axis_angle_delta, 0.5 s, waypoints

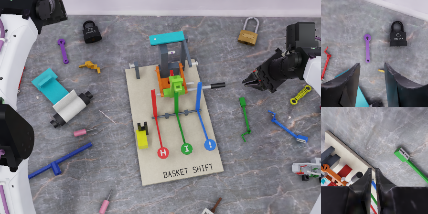R 453 -236 84, 39 28 -88, -67 -57 -48, 6. L 586 308 210, 71 23 -66, 30 -96 -1, 36. Camera 5 6 868, 42 1 -91, 0 -100 -1

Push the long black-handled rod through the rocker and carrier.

right position: 0.0 1.3 -1.0; rotation: 0.07 0.61 -0.79 15.1; gripper: 0.4
left position: 1.1 1.4 -8.9; rotation: -0.37 0.93 -0.05 2.3; gripper: 3.6
